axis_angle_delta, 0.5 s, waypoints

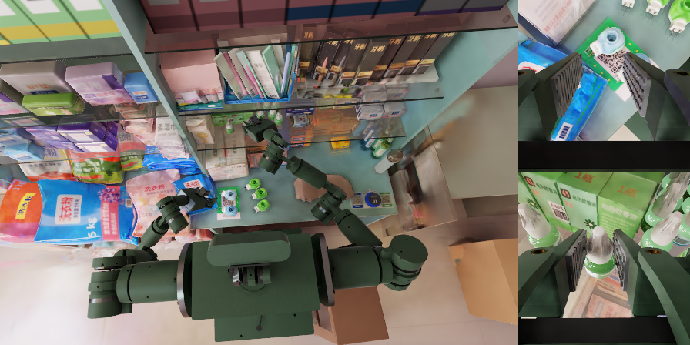R 628 -2 345, 65 32 -69, 44 -90 0, 25. L 343 195 191, 28 -29 -91, -71 -70 0, 39. Camera 10 -24 1397, 34 -1 -94, -7 -100 -2

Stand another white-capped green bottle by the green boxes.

right position: 0.1 3.6 -0.3; rotation: 0.00 0.00 1.00 4.1; gripper: 1.5
left position: 0.0 0.0 0.0; rotation: 0.52 0.73 -0.44 0.1; gripper: 4.1
